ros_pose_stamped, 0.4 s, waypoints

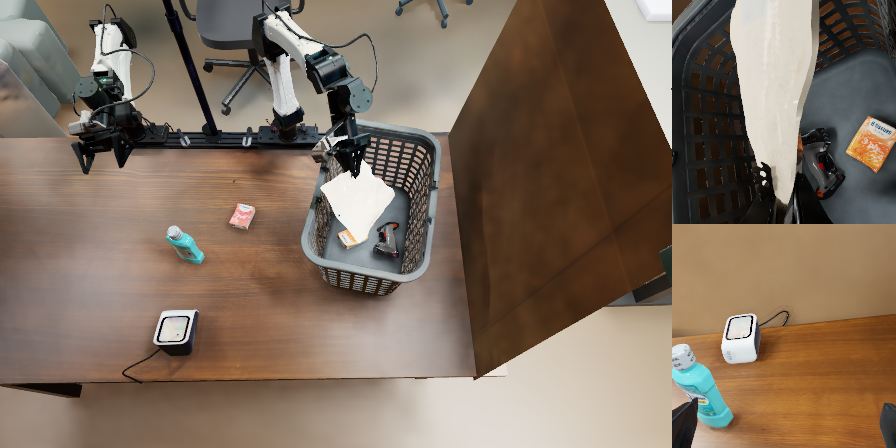R 257 -214 231, 98 14 -14, 12 -98 -19, 94. L 338 448 319, 71 18 -68, -37 -72 -58, 9. Camera 919 392 1192, -45 1 -89, 0 100 1
right_pose: {position: {x: 0.2570, y: -0.2140, z: 0.2309}, orientation: {x: -0.754, y: 0.018, z: -0.647, w: 0.110}}
right_gripper: {position: 0.0942}
left_pose: {position: {x: 0.3381, y: 0.4478, z: 0.3186}, orientation: {x: -0.867, y: 0.299, z: -0.333, w: 0.219}}
left_gripper: {position: 0.0093}

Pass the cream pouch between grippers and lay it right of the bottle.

right_pose: {position: {x: 0.2721, y: -0.1885, z: 0.2697}, orientation: {x: -0.793, y: 0.123, z: -0.562, w: 0.201}}
right_gripper: {position: 0.0841}
left_pose: {position: {x: 0.3428, y: 0.3930, z: 0.3763}, orientation: {x: -0.768, y: 0.415, z: -0.434, w: 0.220}}
left_gripper: {position: 0.0000}
